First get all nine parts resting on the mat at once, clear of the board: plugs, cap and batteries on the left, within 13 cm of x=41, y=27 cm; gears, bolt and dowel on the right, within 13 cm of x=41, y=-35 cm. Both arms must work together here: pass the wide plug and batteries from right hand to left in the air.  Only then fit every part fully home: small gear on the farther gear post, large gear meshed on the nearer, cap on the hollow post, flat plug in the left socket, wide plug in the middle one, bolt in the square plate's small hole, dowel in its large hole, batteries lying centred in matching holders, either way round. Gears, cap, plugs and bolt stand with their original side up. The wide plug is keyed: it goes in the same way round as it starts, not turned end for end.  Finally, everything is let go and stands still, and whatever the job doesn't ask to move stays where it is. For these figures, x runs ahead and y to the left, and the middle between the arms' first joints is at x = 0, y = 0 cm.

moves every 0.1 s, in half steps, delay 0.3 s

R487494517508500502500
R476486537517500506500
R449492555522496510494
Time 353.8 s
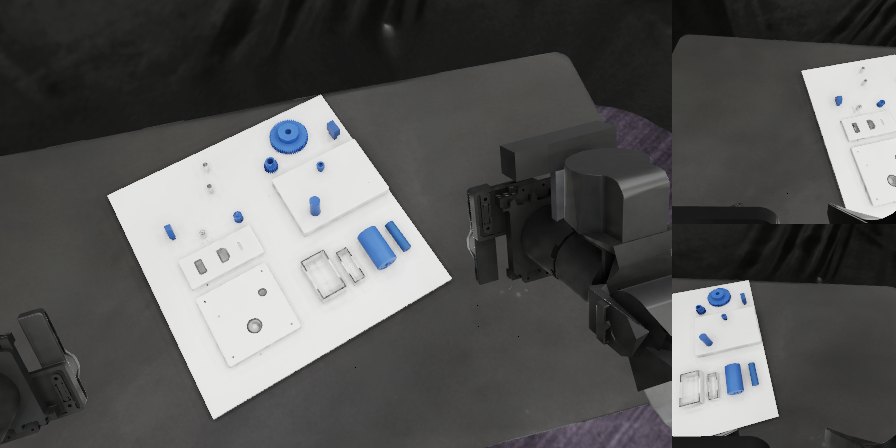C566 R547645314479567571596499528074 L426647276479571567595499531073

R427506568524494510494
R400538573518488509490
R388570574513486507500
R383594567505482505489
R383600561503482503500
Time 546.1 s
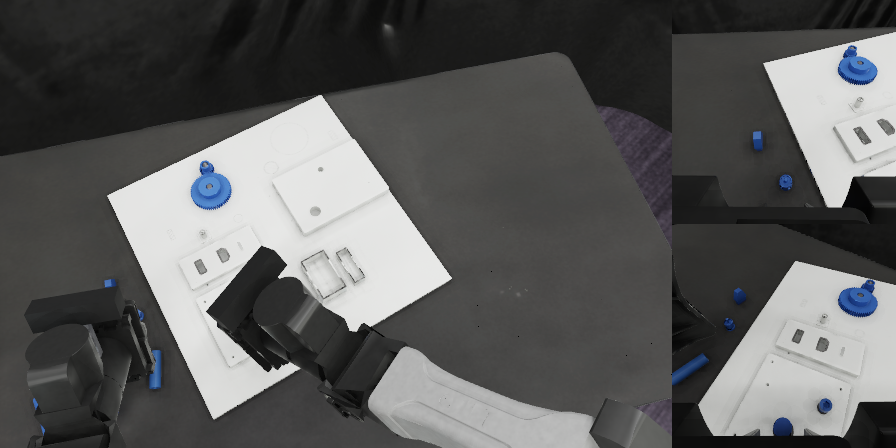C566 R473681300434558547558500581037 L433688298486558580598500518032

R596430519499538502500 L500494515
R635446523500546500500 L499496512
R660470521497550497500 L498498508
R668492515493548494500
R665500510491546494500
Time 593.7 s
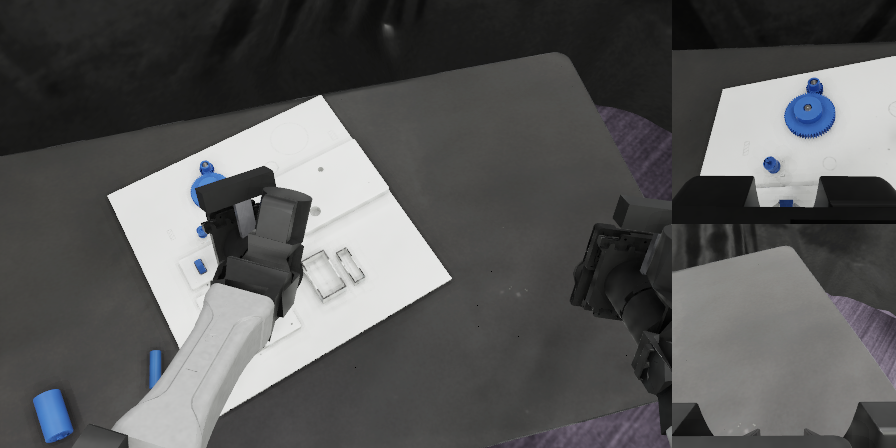C566 R581666310511564576599499485037 L460690328447559561584525549009

hold
L504500501
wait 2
L502502501503500495491
L500502500506500491491
L501502498512500487491
L501504498515500483491
L501504498518502480491
L501504498518502480491
L499504498518502478491
L499504498518502480491
L497504497516502479491
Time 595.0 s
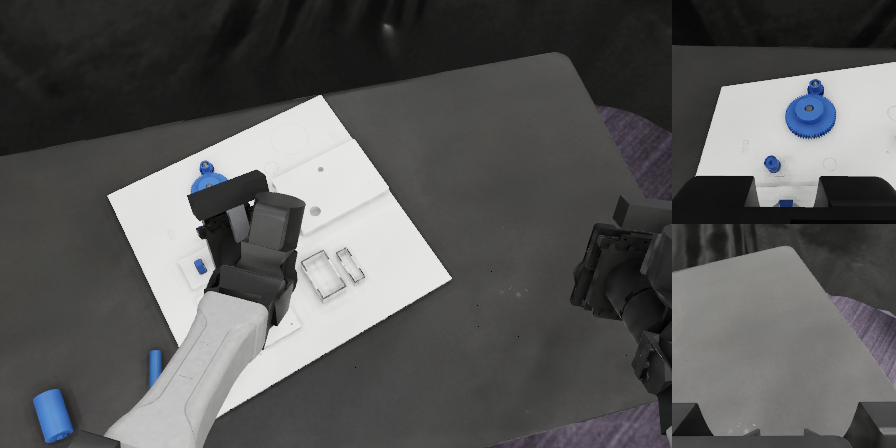C566 R581666310511564576599499485037 L460691328451558565585515551009

L496504499515502481491
L497504497512502487491
L499504498509500490491
L499504498506500493491
L499504498503500495491
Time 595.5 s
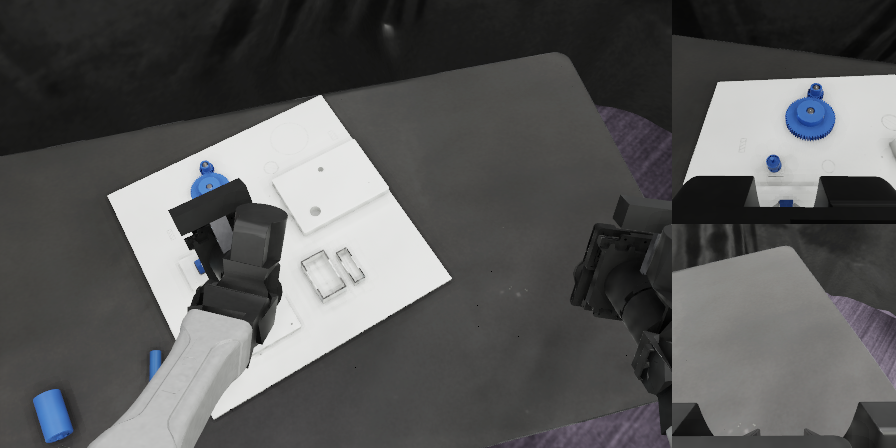C566 R581666310511564576599499485037 L460691328456557569586504551009

L499504498503500495491
L499504498503500495491
L499504498503500495491
L499504498503500495491
L499504498503500495491
L499504498503500495491
L499504498503500495491
L499504498503500495491
L499504498503500495491
L499502498503500495491
L501498498
L501498498503502495517
L501498498503502495517
L500498500503502495516
L488494497503496503500
L483492495505494505500
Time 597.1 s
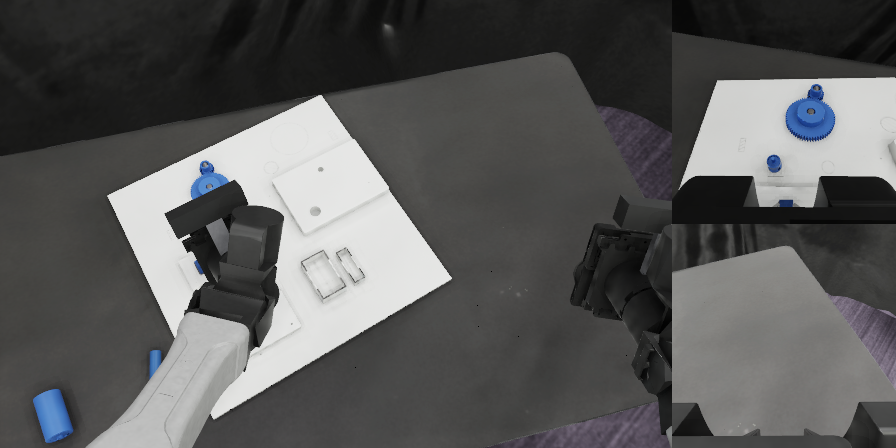C566 R581666310511564576599499485037 L461691328460559570587500550028

L486492496505494505500
L486492496505496505500
L486492496503496505500
L487492495503496505500
L487492495501496504500
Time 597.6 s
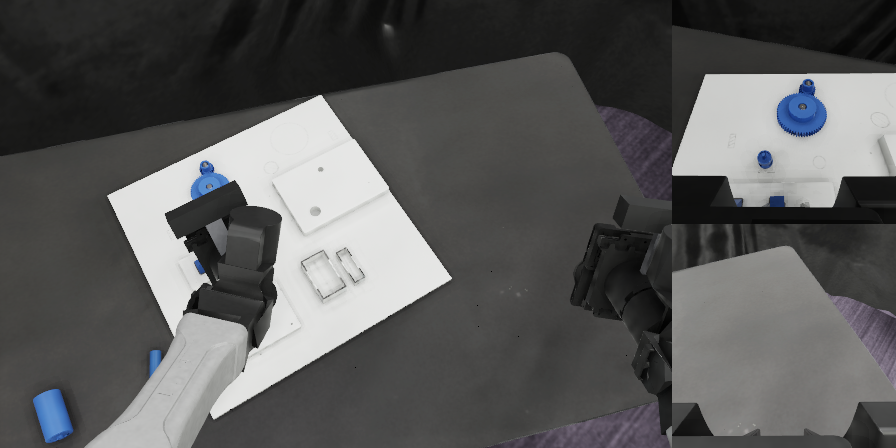C566 R581666310511564576599499485037 L462692328461559571587498549026

L487478495500496506500
L487466495500496506500
L487448495500496508500
L487430495498496508500
L489412493498498508500
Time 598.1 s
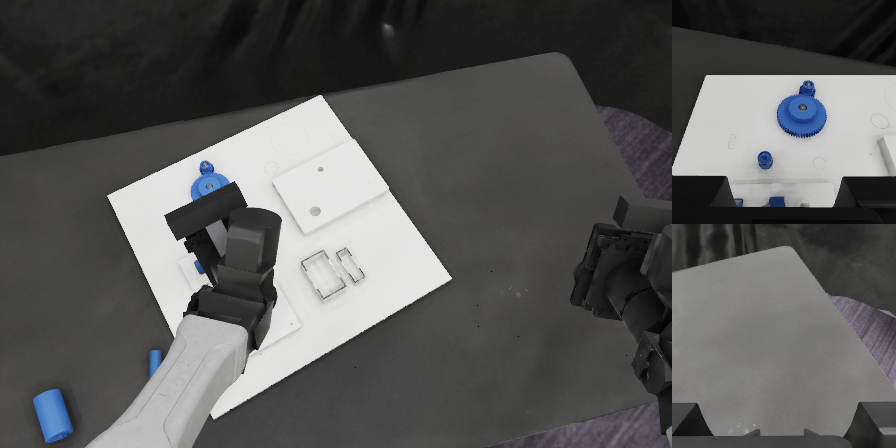C566 R581666310511564576599499485037 L461692328461558571587499550026

L492394498498500506500
L485378488503504505500
L477374476503508505500
L452396446506512502505
L433426423508516500505
L417472392499518502507
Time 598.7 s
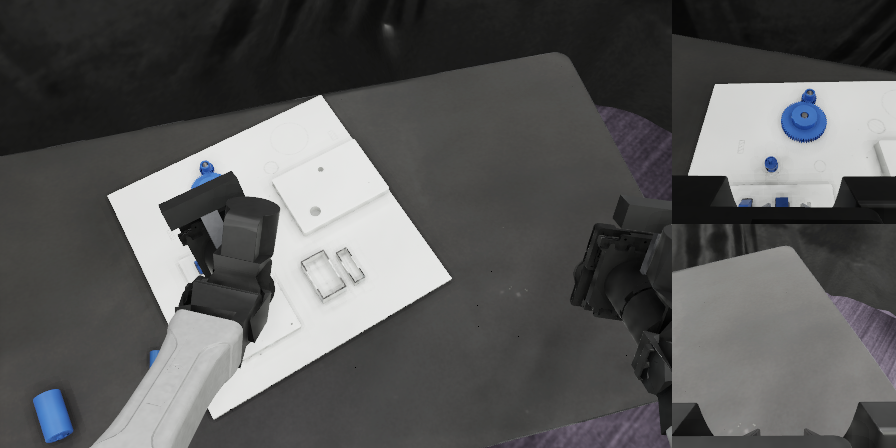C566 R581666310511564576599499485037 L460682327460559570587500549026

L415490389496518501500
L424490394498520501506
L428484395500524500500
L432482397502526501506
L431484399502528501500
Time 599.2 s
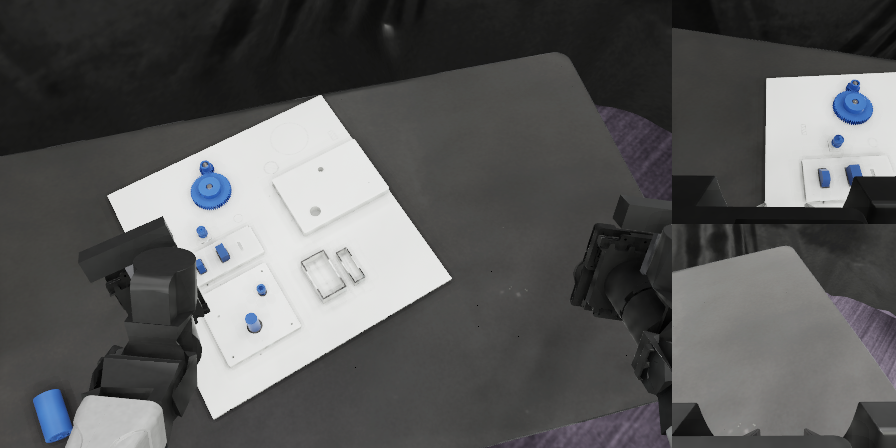C566 R581666310511564576599499485037 L442680303464564568589501546033

L430484403504524501506
L426486404504522501500
L422482420509510504506
L421480432510500509500
L448502453504494507500
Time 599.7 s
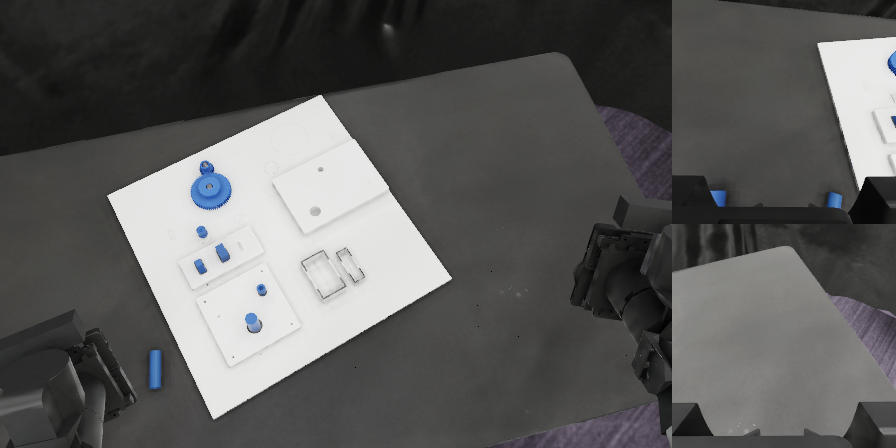C566 R581666310511564576599499485037 L422682276469566568591499542042

L471518470501490504500
L490512491
L494498500
L493486511505500505500
L493484511505500505500
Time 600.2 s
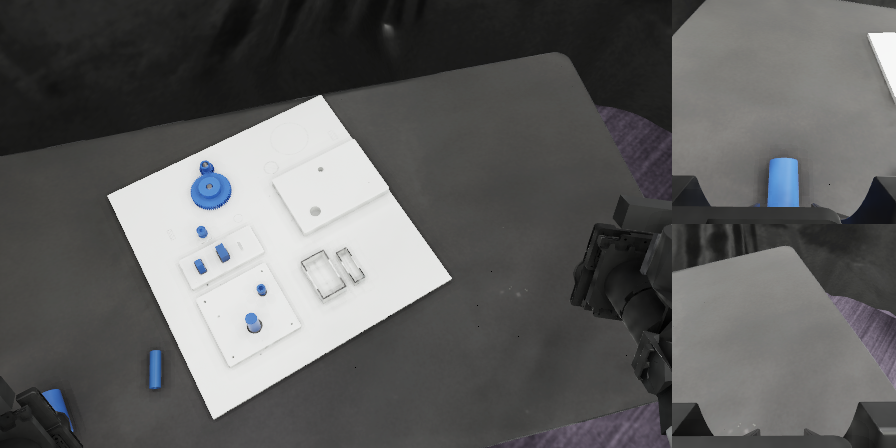C566 R581666310511564576599499485037 L413686266465567565588499548044

L496486509
L496486509
L494488507
L494488507
L495488505
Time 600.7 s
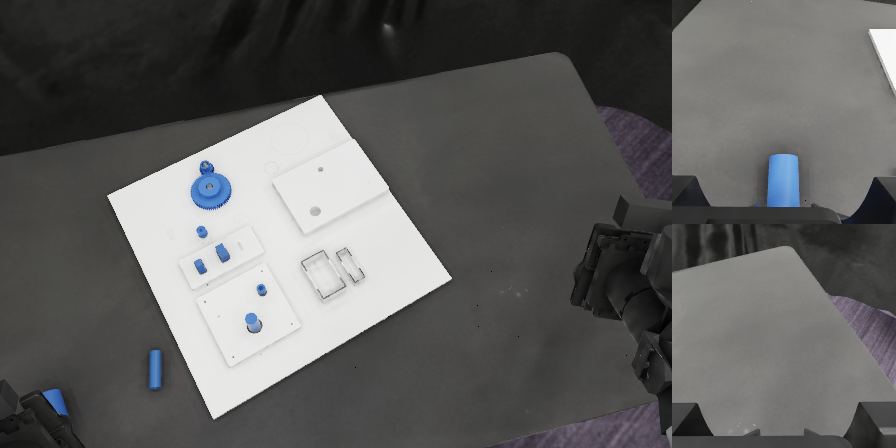C566 R581666310511564576599499485037 L413685266464566566588499548044

L495490505
L495490505
L495490505
L497490505
L497490505
L499494504
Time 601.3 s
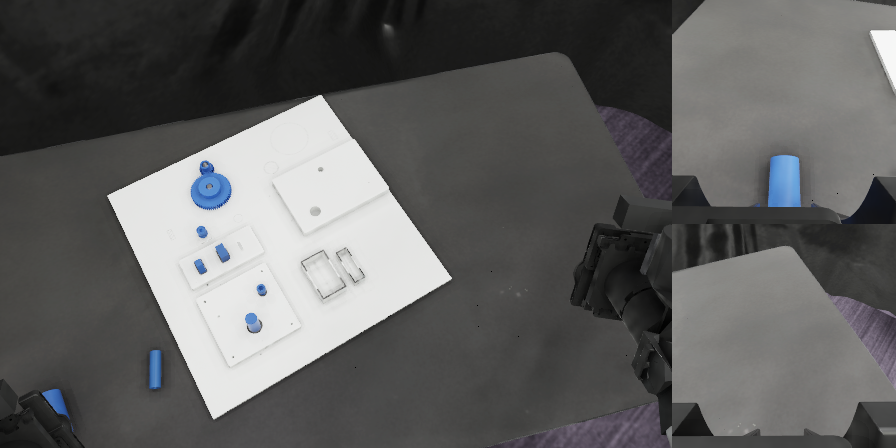C566 R581666310511564576599499485037 L413685266464566566587499549044

hold
hold
hold
L495498513503502503500
L488498524505502503500
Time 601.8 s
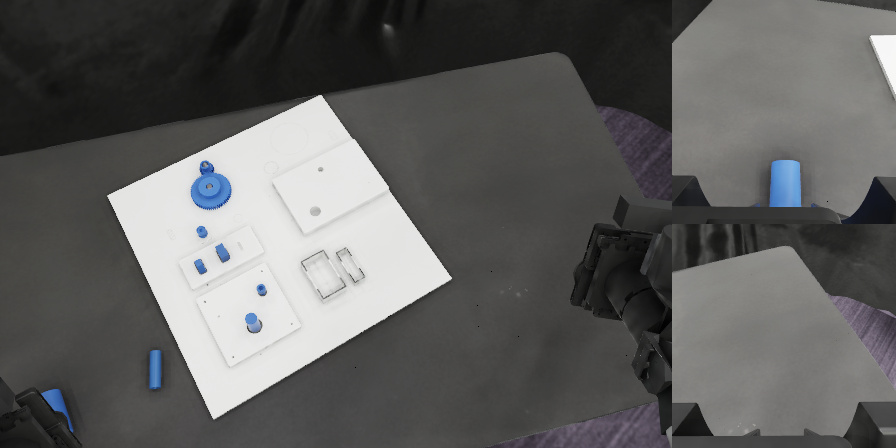C566 R581666310511564576599499485037 L412684267463565567587499549044

L482508530505502503500
L481520532
L486530521
L491532512
L494528507499500498500
L499532502
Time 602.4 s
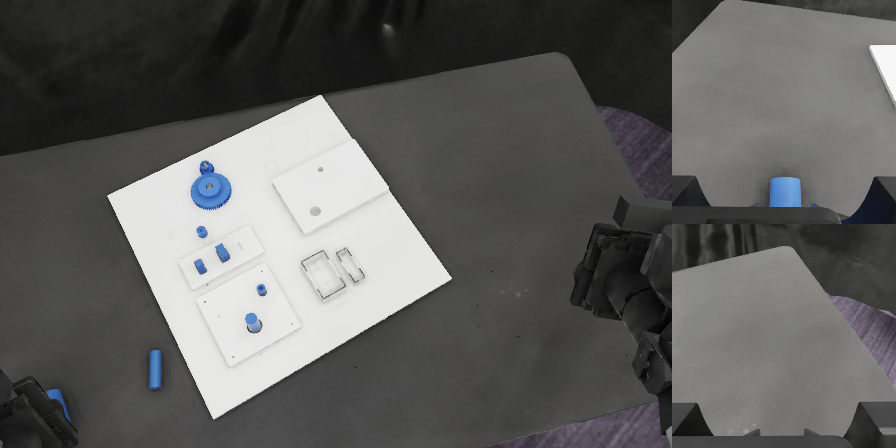C566 R581666310511564576599499485037 L410685272462562568588500548044

L503532497495502497500
L502534492495500497500
L505538489495500495500
L506544485491500494500
L509550480489500493500
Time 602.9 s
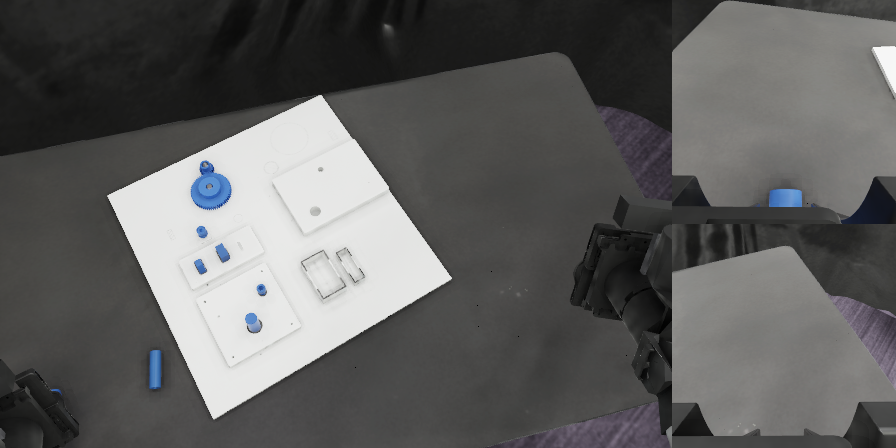C566 R581666310511564576599499485037 L409686273462561569588500548044

L512550476487500493500
L512546476489500493500
L512544476489500493500
L512544476489500493500
L510542478489500493500
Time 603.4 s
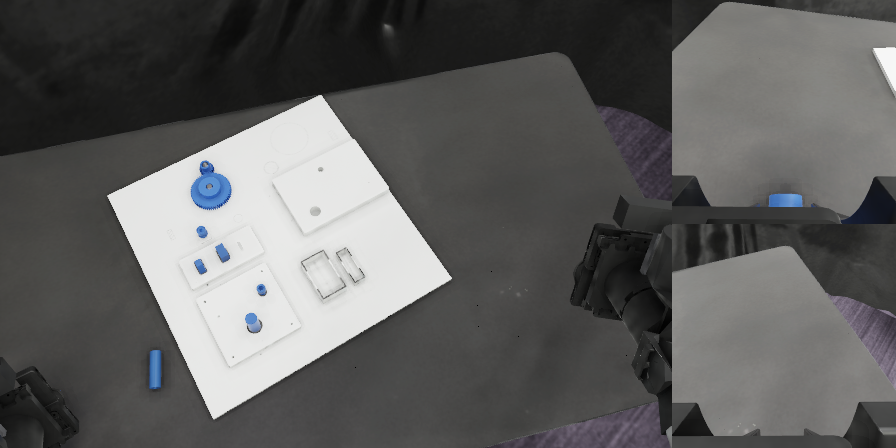C566 R581666310511564576599499485037 L408687274462561570588500548044

L512542478489500493500
L509538480489500493500
L507522487495500495500
L502508494
hold
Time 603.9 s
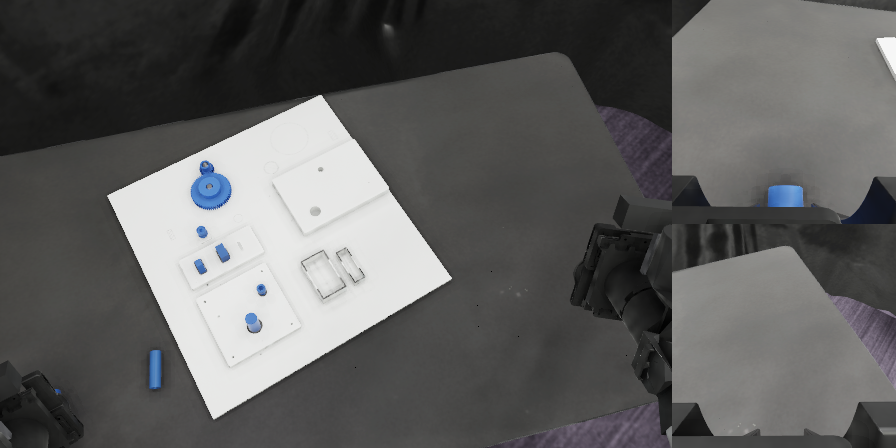C566 R581666310511564576599499485037 L409692272463564567588500548044

hold
hold
hold
L500498500500500500478
L502498501500500500478
L502498501500500500488
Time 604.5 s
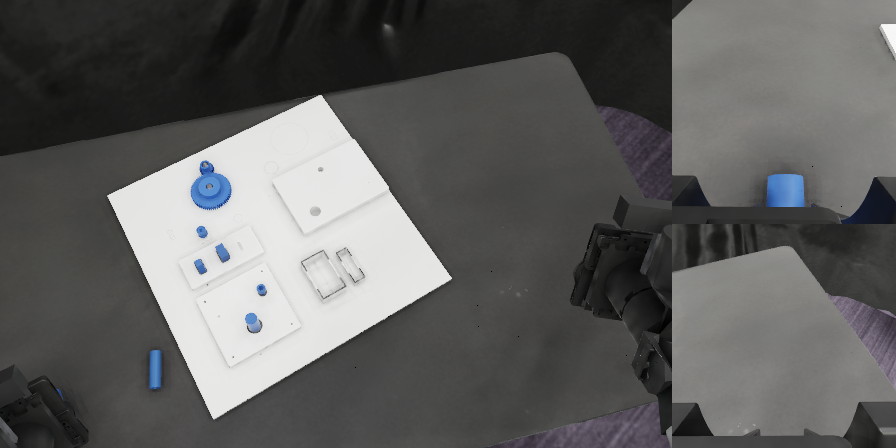C566 R581666310511564576599499485037 L410693271463565567588500548044

L500498500500500500493
L500498500500500500493
L502498501500502500493
L500486500
L500472500
L499454498500498500490
L497434497500496500490
L491412502502484501490
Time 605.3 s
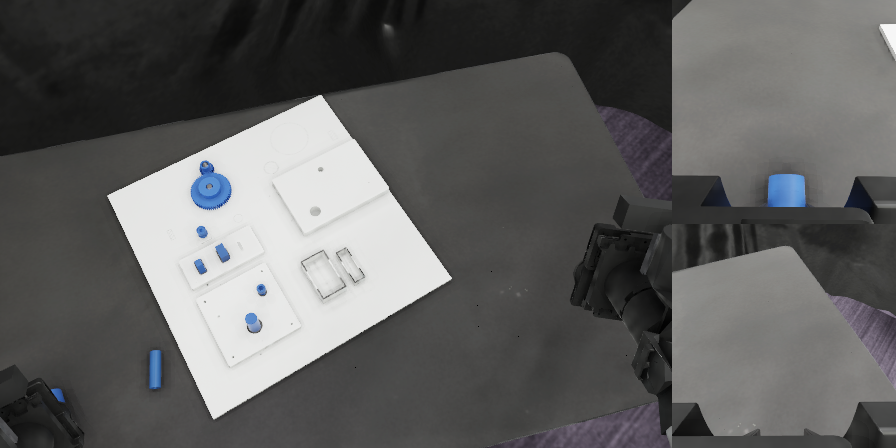C566 R581666310511564576599499485037 L410692271464565566588500548030

L489402501504474501490
L521414516504466501490
L557432527502462499490
L599452547501470496490
L612460556502474494490
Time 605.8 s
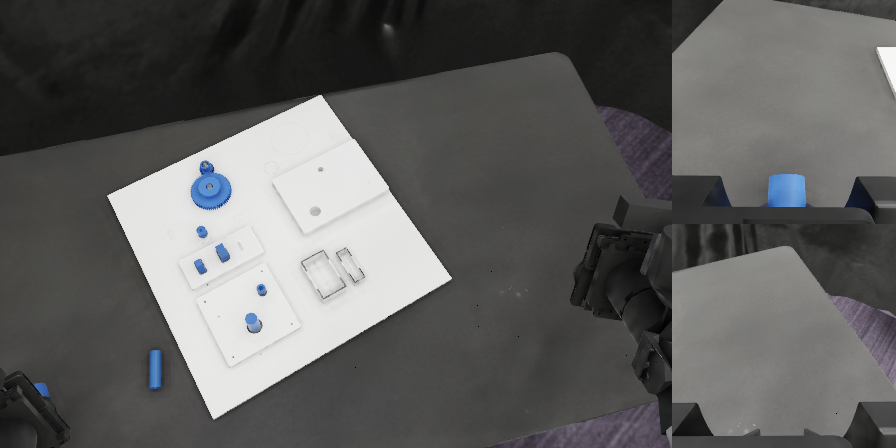C566 R581666310511564576599499485037 L409680273458563565584499554029

L616468563502478494490
L619478566497482495490
L622482563495484495504
L624480565495488495500
L624478563497488495490
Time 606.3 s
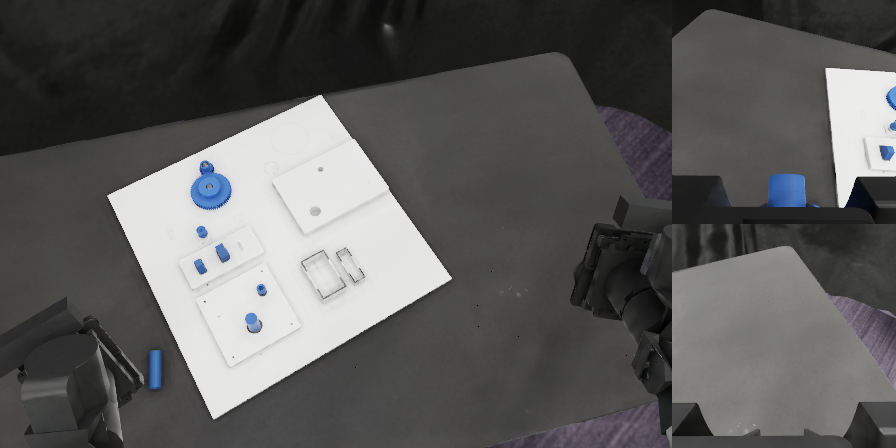C566 R581666310511564576599499485037 L437673288459564566583496556029

L624478563495490497490
L625480559494490498490
L623482559492490500490
L622486555489492501504
L621488552487494503500
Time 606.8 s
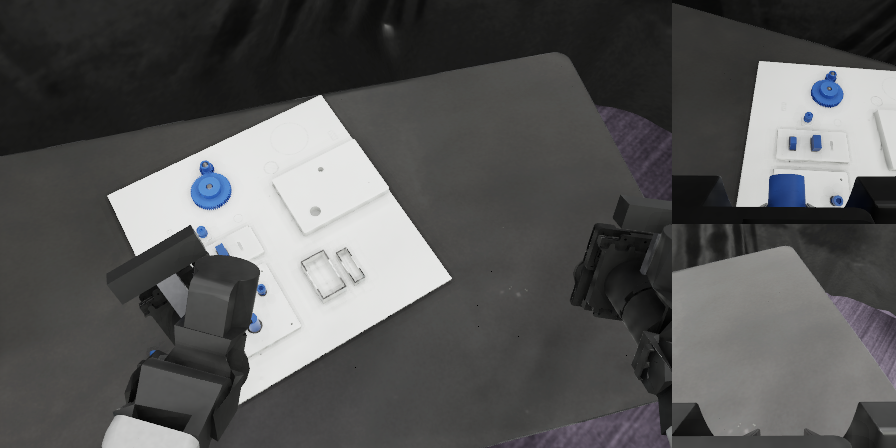C566 R581666310511564576599499485037 L467669305464566566584492553029

L603508539486496505490
L588528529483500508490
L553548520492500508490
L531556525501500504490
L506562510500498506504
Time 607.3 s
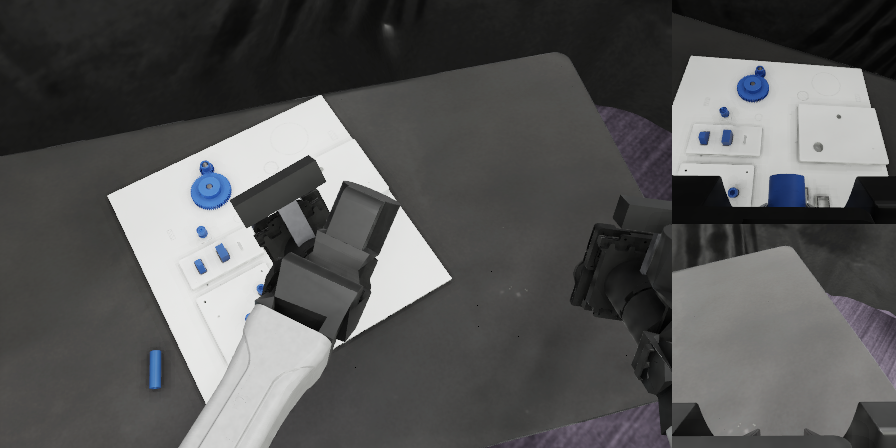C566 R581666310511564576599499485037 L495667319468569565585491551029

L498564506501498504500
L491564496496498509490
L487562486491498512490
L491540494496498509490
L494524500498498506504
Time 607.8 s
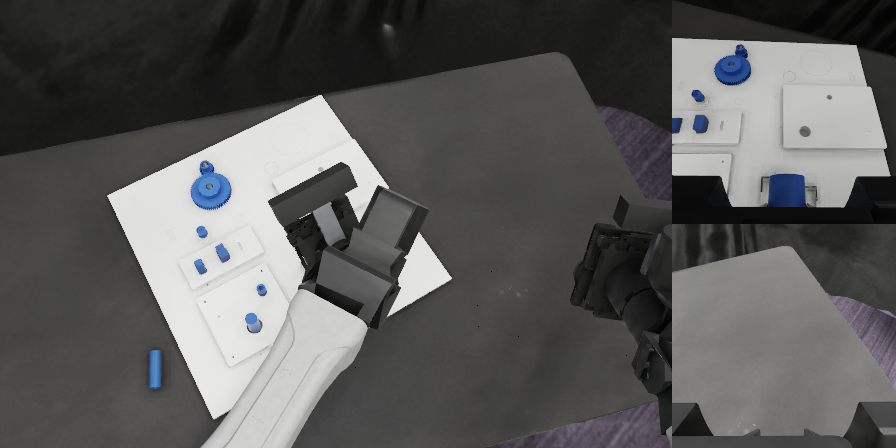C566 R581666310511564576599499485037 L498679319468571562586495550029

L495514505501498504500
L498510506503498505490
L498510506
L498510506
L497512503
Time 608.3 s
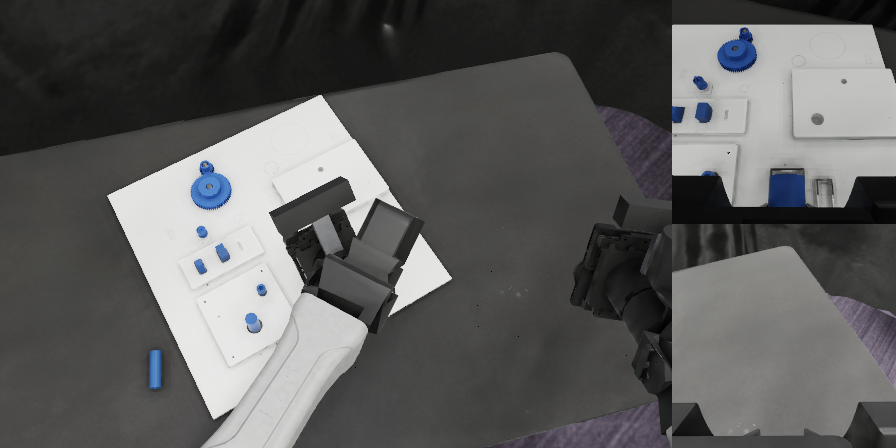C566 R581666310511564576599499485037 L497682318466573560586499550029

L498510501499498504504
L500506500
L500502500499500502490
L502494501
L502492501
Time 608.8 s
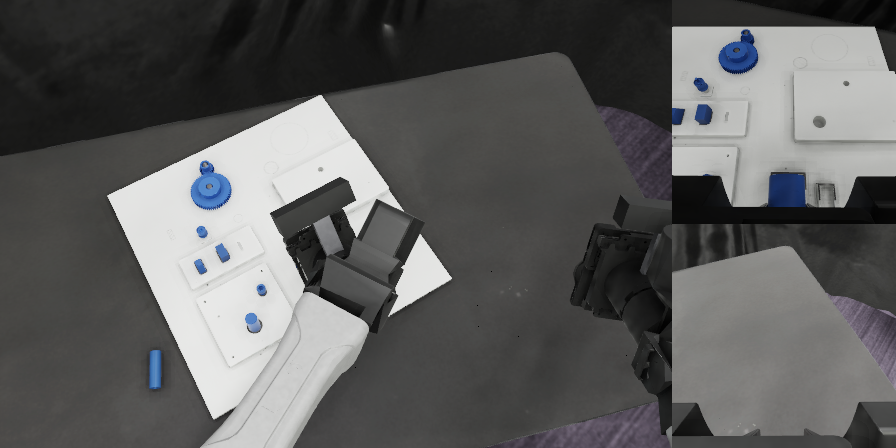C566 R581666310511564576599499485037 L496684318464572560586500551029

L504492501
L504492501
L504492501501500498504
L502492501
L502492501501500498490
L500492500
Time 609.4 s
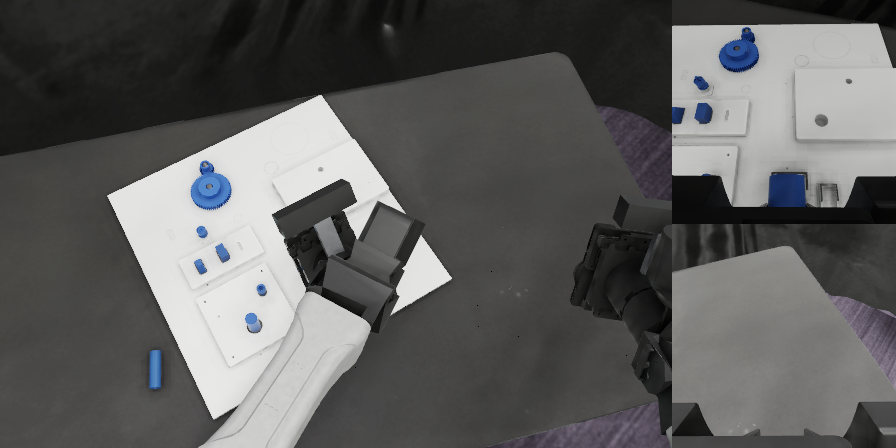C566 R581666310511564576599499485037 L496685318464572560586501551029

L500494500
L500494500
L501496498
L501496498500500500504
L499500498500500500490
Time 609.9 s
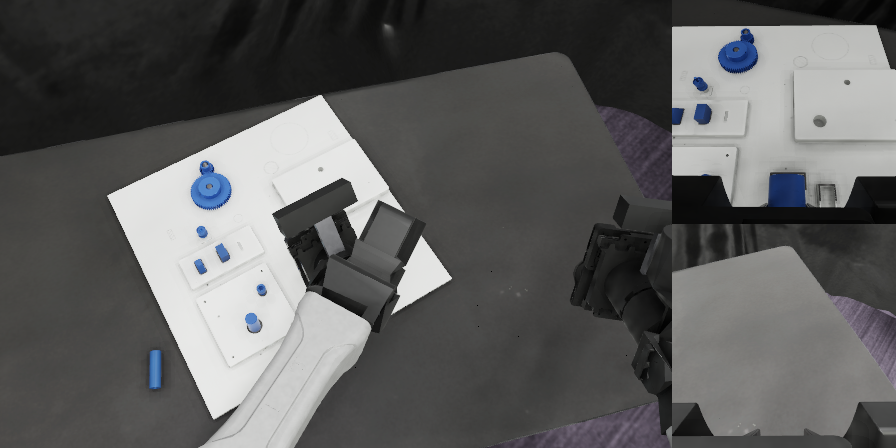C566 R581666310511564576599499485037 L496684319464571560586500551029

L499504498500500500493
L497508497500498500493
L497512497500498500493
L497514497
L497518497
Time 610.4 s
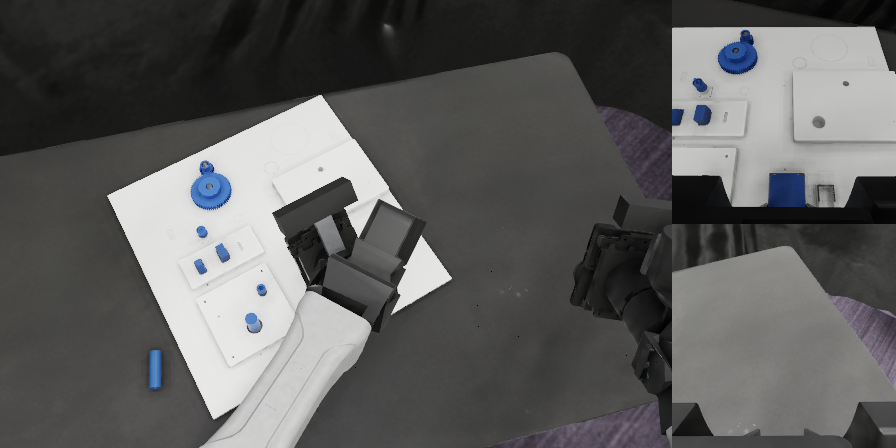C566 R581666310511564576599499485037 L497684319464571560586500551029

L497520497
L497522497
L497526497
L496526499
L496526501
L497524505
L496524509
L496526509
L496530509
